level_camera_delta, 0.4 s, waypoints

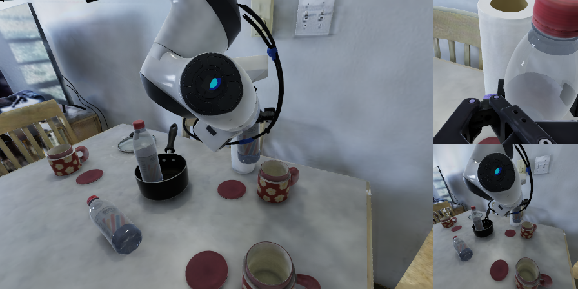R 68 218 530, 23 48 85, 97 -4 -24, 64. Camera 452, -3 48 88, 100 7 0

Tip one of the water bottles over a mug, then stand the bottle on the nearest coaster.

R455589502501514505459
